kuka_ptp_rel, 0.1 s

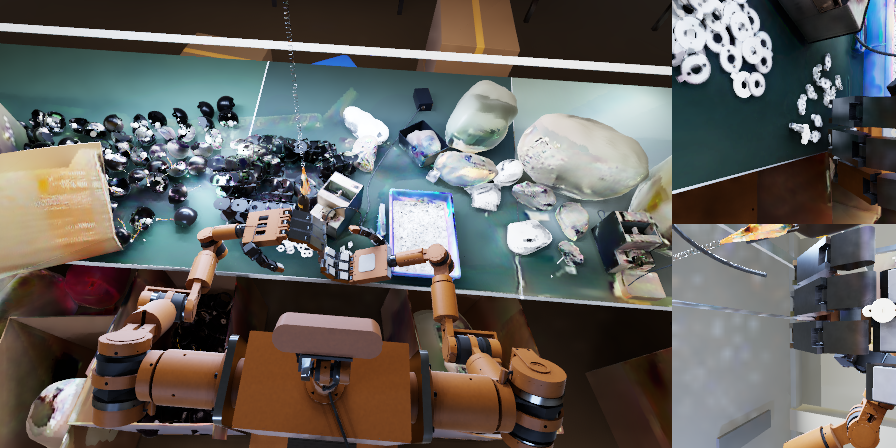R joints 131 -91 -89 -45 58 88 87, 510 -19 171, 18 44 88, 76 -63 15, 77, tips -132 -44 138, -187 -135 126, -161 -163 124, -129 -184 116. L joints -120 -79 -87 38 -118 -104 -72, 446 160 117, -15 -24 -96, 71 -71 7, 111, tips -133 43 140, -207 170 108, -180 198 109, -149 221 101. Camera -100 -12 1269, 52 2 -86, 8 -100 2

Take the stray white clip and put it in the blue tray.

R: PTP_REL {A1 -0.01, A2 -0.04, A3 -0.02, A4 0.21, A5 0.00, A6 -0.18, A7 -0.20}
R: GRIP(75.8)
L: PTP_REL {A1 0.11, A2 0.04, A3 -0.01, A4 0.23, A5 -0.03, A6 0.04, A7 -0.09}
L: GRIP(110.6)
